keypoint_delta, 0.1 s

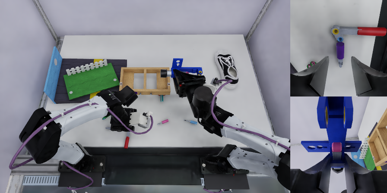R 112 688 480, -20 10 98, -3 99 -11, 24. L -125 894 345, 23 97 -2, -11 0 -99, 44. Camera 955, -2 88 48, 100 2 0

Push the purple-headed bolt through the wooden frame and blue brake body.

R500500500500512499501488501 L498508500502498499503499499
